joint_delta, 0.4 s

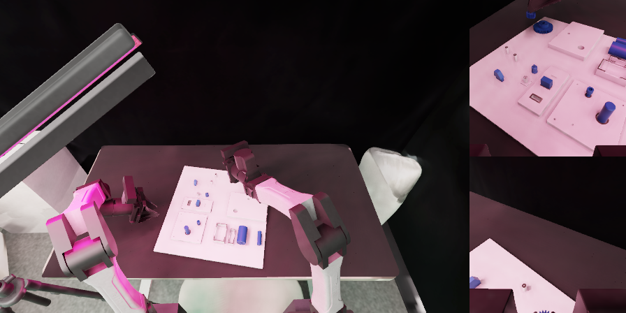R joints 28 114 78 9 0 0, 493 8 107, 79 41 -46, 46 -89 0, 12. L joints 28 111 76 -65 61 101, 347 286 76, 33 -82 -48, -93 -38 0, 28. Camera -89 2 882, 65 -1 -76, -3 -100 -1

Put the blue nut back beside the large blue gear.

R475444384567498496488 L500500500500500500501
